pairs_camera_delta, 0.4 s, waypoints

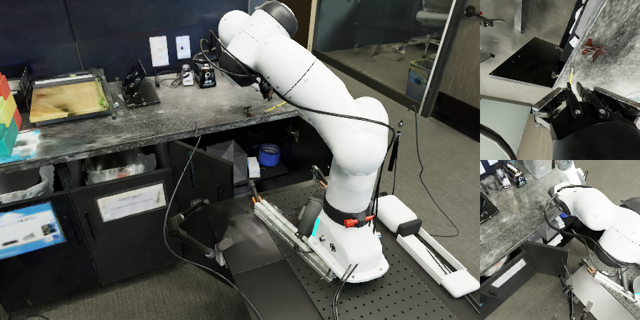R 116 -268 1511, 26 60 76, -73 -38 56, 21. Camera 1097, 0 -82 -57

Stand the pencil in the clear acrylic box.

position x=-6 y=+18 z=+15 rotation rx=-0.3 ry=+0.5 rz=+1.0 grip=+39
